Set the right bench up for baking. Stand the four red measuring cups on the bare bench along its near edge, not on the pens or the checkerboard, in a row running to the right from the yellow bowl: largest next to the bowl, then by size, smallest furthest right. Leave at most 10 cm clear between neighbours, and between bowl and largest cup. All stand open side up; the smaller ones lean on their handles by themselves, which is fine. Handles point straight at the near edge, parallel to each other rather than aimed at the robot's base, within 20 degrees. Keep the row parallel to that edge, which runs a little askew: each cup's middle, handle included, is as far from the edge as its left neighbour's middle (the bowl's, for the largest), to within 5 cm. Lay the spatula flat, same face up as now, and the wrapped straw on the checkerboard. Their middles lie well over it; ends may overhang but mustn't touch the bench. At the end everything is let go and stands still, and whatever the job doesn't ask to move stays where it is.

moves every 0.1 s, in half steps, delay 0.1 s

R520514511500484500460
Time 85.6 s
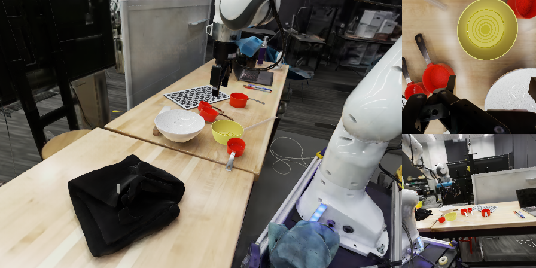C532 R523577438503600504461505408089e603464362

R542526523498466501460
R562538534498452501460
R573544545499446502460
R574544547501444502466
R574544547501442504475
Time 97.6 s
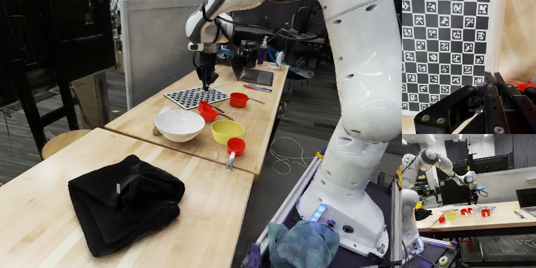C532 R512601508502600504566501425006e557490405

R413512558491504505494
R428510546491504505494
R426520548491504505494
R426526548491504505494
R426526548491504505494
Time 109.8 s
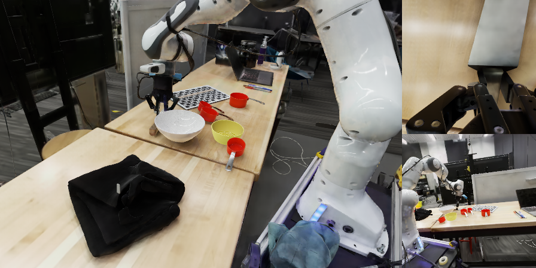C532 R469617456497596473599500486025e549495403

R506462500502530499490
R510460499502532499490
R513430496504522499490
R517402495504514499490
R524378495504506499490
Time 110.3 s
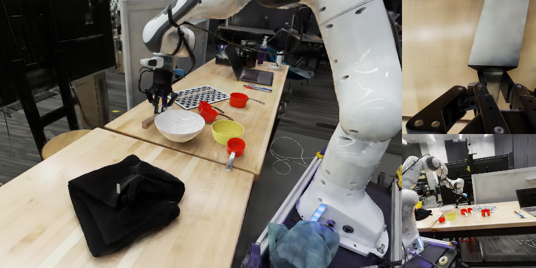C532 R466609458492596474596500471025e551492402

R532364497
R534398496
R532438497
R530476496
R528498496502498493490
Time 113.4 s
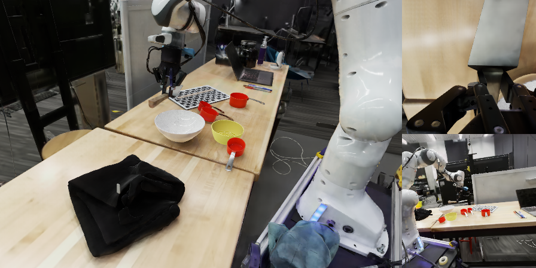C532 R477592465492597476593499464025e558485399

R540518580499522504490
R536522583499524504490
R533524584498524507490
R531524585498524507490
R529522587498524507490
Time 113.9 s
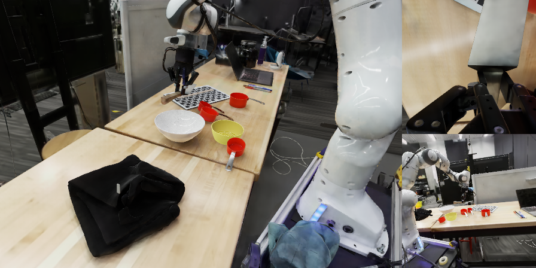C532 R488596479490597478588498453025e560487404

R530522589500524506490
R528522590500524506490
R528522590500524506490
R528524592500526506490
R530524591500526506490
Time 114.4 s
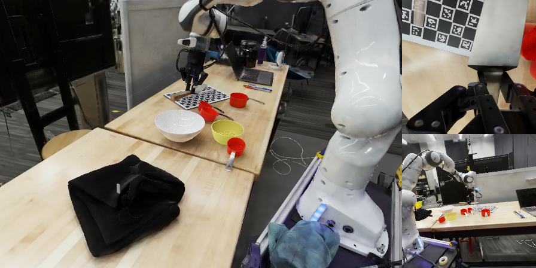C532 R498599493487597479581498441025e562491411

R531524593500526506490
R531524593500524506490
R529524594500524506490
R528526592500524506490
R526526584498522507490
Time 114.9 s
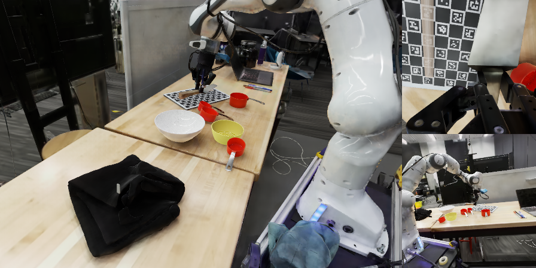C532 R507604509484597483572499430025e563497417

R521524573498520507490
R510528557497516505490
R502530543497512505490
R497530532497510505490
R492520521497506505490
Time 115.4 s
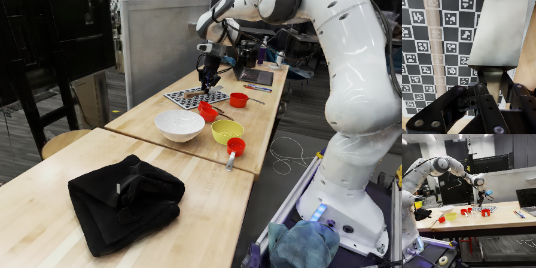C532 R513609518483597484565500424025e565503423

R490518517498504507490
R487516514498504507490
R487516512498504507490
R489518512498504507490
R489520512500504506490
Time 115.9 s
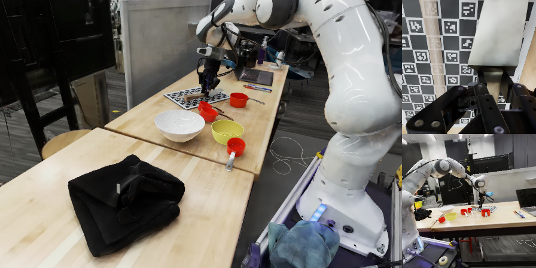C532 R513613518483597484565499424025e564506424

R487520514500502506490
R487516514500502506490
R485510515500502508490
R485506515502502508490
R487502514502504508490
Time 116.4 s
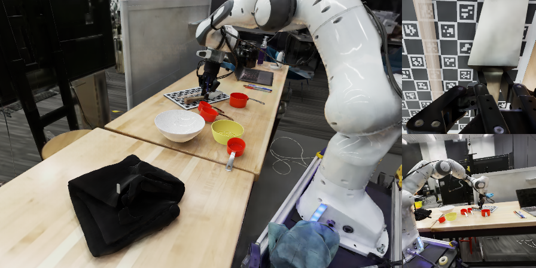C532 R513615518483597483565498424025e564507425

R487500514502502508490
R487500512500502508526
R489502512500502506526
R492502509499500504525
R495504506501500502518
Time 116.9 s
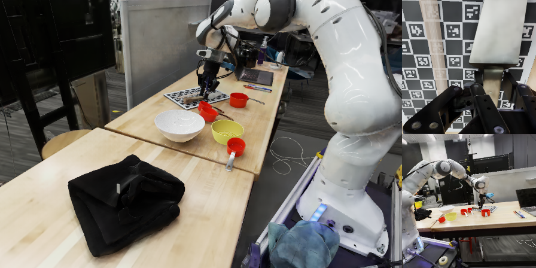C532 R512615520480597484563500422041e564508426

R498504501501498502509
hold
hold
hold
hold
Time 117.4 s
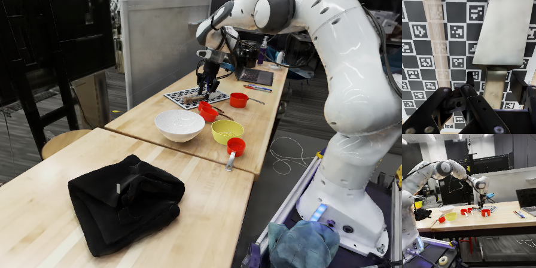C532 R511615520480597484564500423050e564508426

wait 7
R505462490500502500500
R510426483499504498500
R522412460504518493492
R536410436505534488492
R551428410507546479494
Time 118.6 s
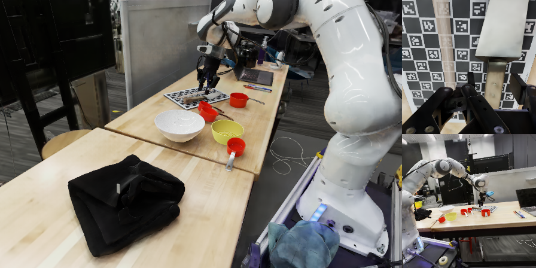C532 R511607520478597487559503420042e565502422

R563446392507550475500
R568462383507552473500
R573470377507554473500
R573476383505552476500
R570480395504548478500
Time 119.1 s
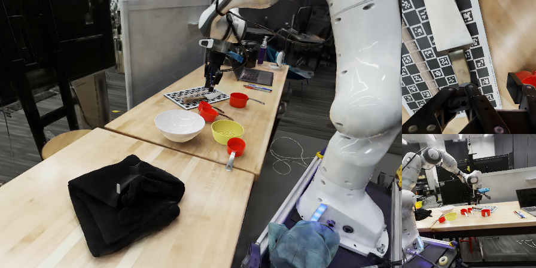C532 R519600505488599496533500406042e567486408

R561482409503540480500
R552492429504532484500
R544500444502524487500
R537506456503520489500
R532506466504516491500
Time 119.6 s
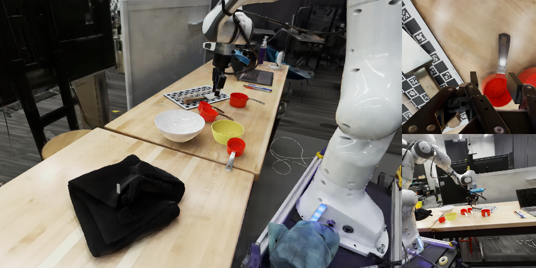C532 R526601493495600498515499401042e570478398

R528504473504512491500
R524500476504512491500
R525498478504510491500
R523498479504510493500
R522496481504510493500
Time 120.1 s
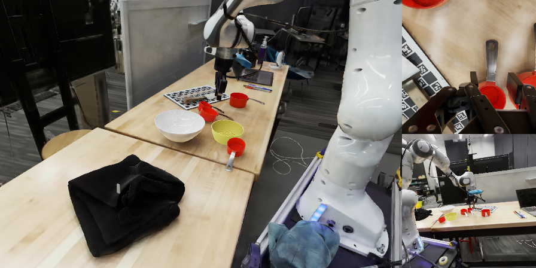C532 R528603489497600498510498401042e570477397

R519494486504508493500
R518490491502506493500
R515488494503504495500
R515488496503504495500
R515490496503504495500
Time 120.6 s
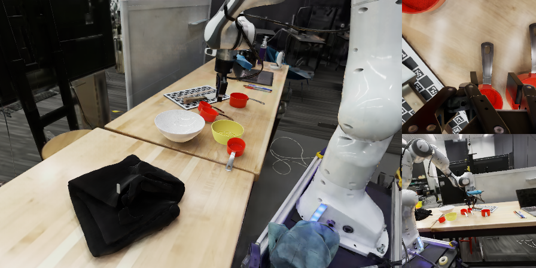C532 R529603488498600499508499400042e571476396

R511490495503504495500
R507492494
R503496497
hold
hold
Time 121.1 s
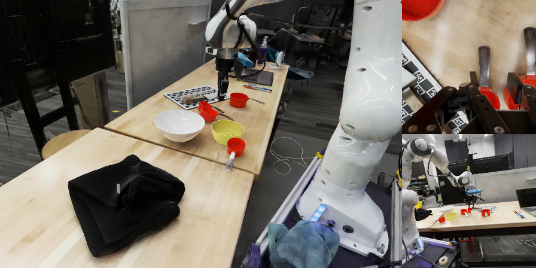C532 R530602487500600500506500400042e572475395

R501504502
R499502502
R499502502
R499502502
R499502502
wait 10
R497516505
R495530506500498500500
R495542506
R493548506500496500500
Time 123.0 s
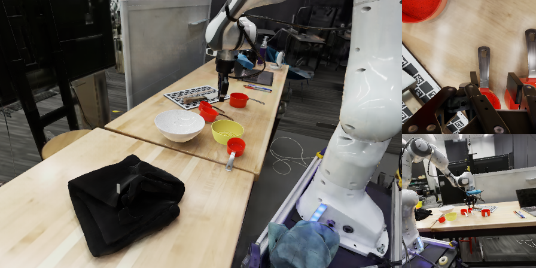C532 R530606488501600500507500400042e570476396

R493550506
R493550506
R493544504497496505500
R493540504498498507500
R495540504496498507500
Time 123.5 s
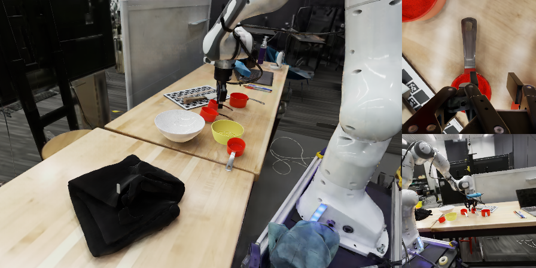C532 R530611488502600502508501400042e567479398

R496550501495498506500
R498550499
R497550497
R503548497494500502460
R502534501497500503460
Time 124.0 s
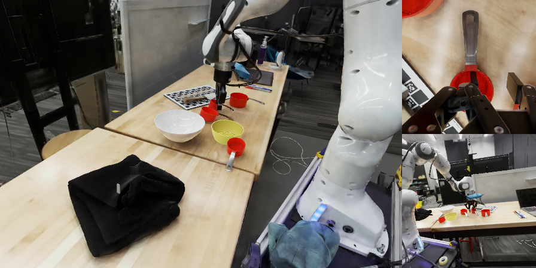C532 R530616488502600501509501400040e567480399

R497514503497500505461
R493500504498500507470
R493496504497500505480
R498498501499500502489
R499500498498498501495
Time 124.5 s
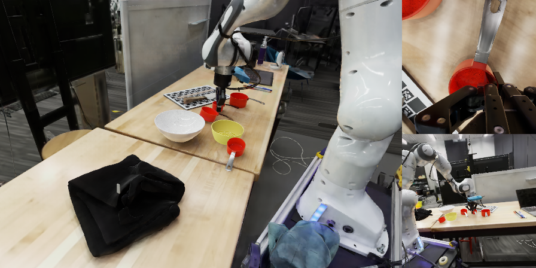C532 R530618489500600501508501400005e565481401

R497500497498498501495
R497500497498500501495
R499500496
hold
hold
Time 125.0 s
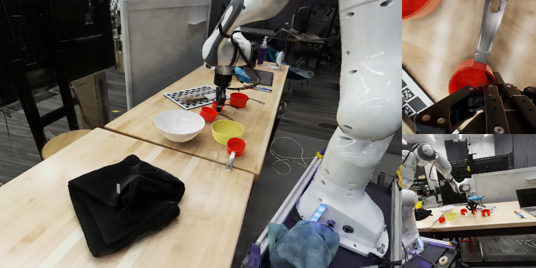C532 R529618489499600500509500400005e566481401

hold
R501474496
R501446498
R513418509
R527396521
R532414518
R531440512
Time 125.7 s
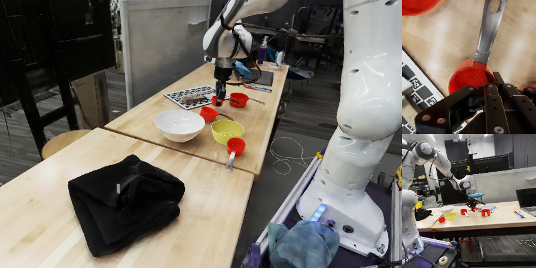C532 R529608491498600499508499400005e568479399

R523470502
R518488499502498493495
R518494497502498493495
R516494497502498493495
R514494498
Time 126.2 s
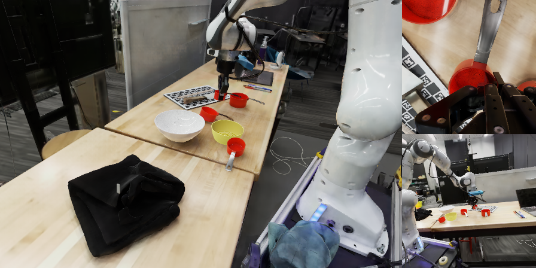C532 R531605492499600499509499400005e571477398

R510494497
R505494494
R500494494
R500496492
R500498494
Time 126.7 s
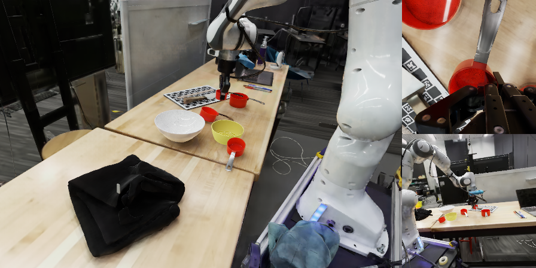C532 R532604492500600500509500400005e571477398

R501500498
R502500499
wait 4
R502488508
R505474511
R521470536502502506495
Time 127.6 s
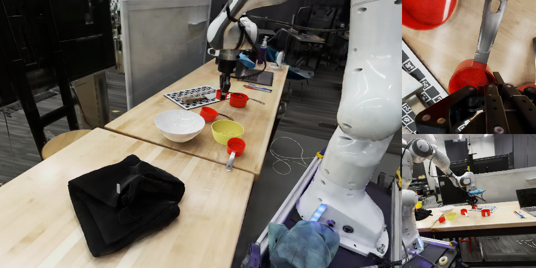C532 R533603491500600500509500400005e572477397

R536472558501506510495
R540478566499506511495
R542488575498506513495
R538496583498506515495
R534504590499508517495
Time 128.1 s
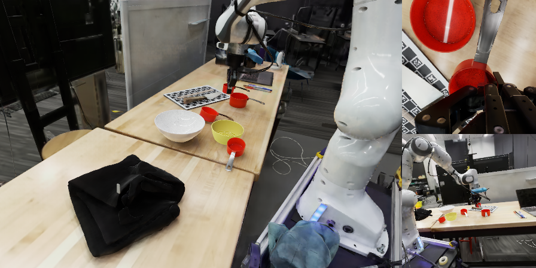C532 R542598500496600502503502400005e575477399

R536512596499508519495
R535518600499506519495
R533520601499506519495
R532520603499506519495
R530520606501506518495
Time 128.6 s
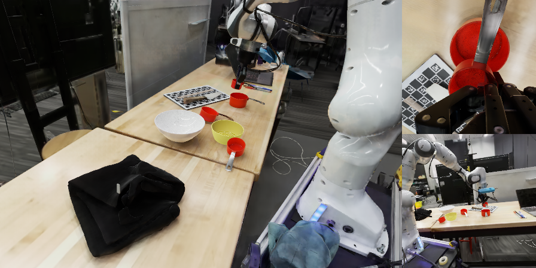C532 R552597514487599503494503400005e577480406

R528518604501506518495
R530524604502504520495
R530530604502504520495
R529534602502504520495
R526550599502506520495
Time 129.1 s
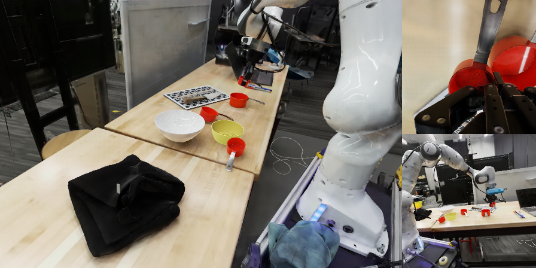C532 R562599529480598506488504401005e579487416

R521566596504506522495
R507560575503502518495
R498566559503500516495
R490566546504500513495
R484560538503498512495
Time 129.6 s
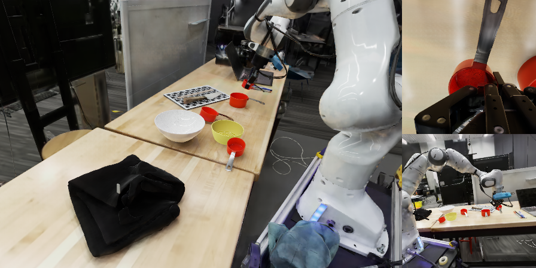C532 R567607538474596507483503402005e582495424

R487556533505498511495
R487550533507498509495
R488548531507498509495
R490536530507498509495
R490528530507498509495
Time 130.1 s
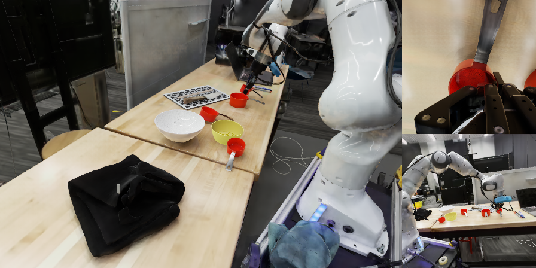C532 R567614538473596506483502402005e582499427

R492520529507498509495
R492516529507498509495
R489516528507498509525
R489518528507498509525
R492518523506498505524
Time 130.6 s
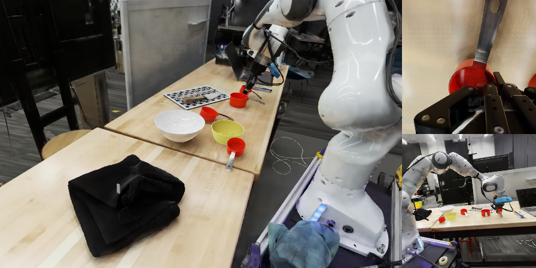C532 R566614540471595508483503402016e582500428

R497516518503500503514
R499508511502500501505
R497502505
R498496501
R499494496
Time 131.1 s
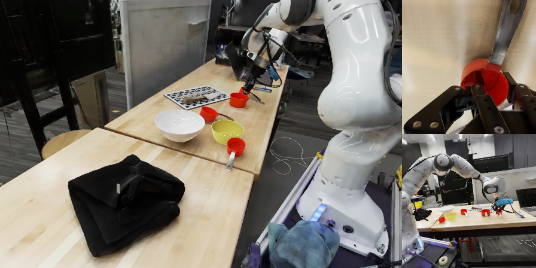C532 R565617542470595509483504402030e583503429

R501494496
R500496494
R500496494
R500496494
R508474491
R516450489
R525424486
R534404480
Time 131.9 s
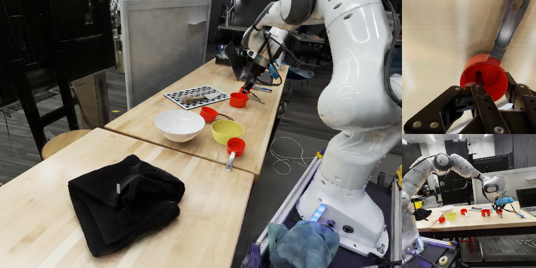C532 R566613544469594512483506402030e583501428

R530426473493498498500
R524454466491498496500
R517484466491498496500
R513502467490500495500
R512508469492500494500
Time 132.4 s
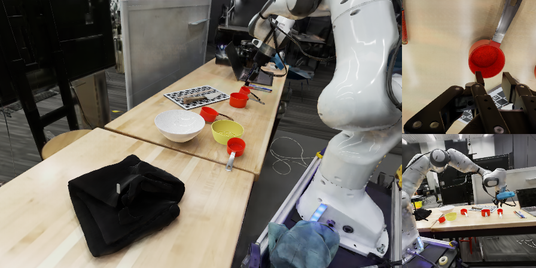C532 R568603544468594512483507402030e585496426

R513506471492500494500
R510500476493500496500
R506494484
R502492491
R499494498
